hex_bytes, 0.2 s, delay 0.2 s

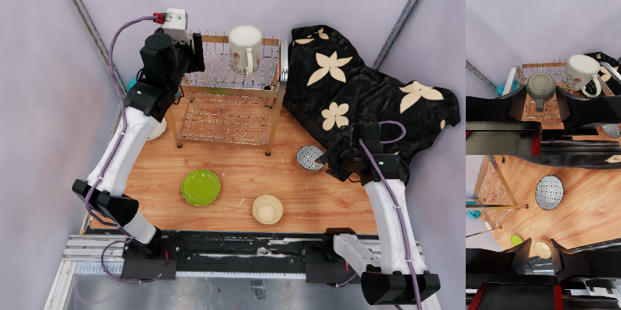R 276 721 393, -8 80 59, 72 45 -52, 44. L -130 471 628, 15 5 99, 99 0 -15, 64. Camera 942, -1 86 51, 100 2 0

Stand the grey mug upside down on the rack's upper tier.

80480C7FB7F77FF7FA8127637FA94D80C8127FBBCE
